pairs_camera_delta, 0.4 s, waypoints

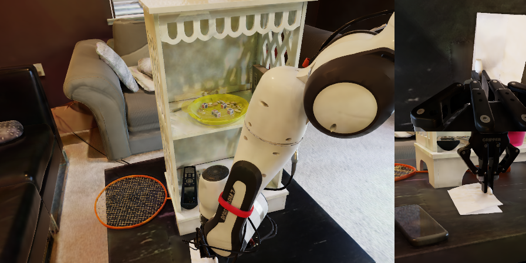R 56 389 852, 3 83 55, -99 12 -12, 9. Camera 798, -4 -86 -51

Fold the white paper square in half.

position x=+0 y=+1 z=+0 rotation rx=+0.0 ry=+0.6 rz=+0.6 grip=-9
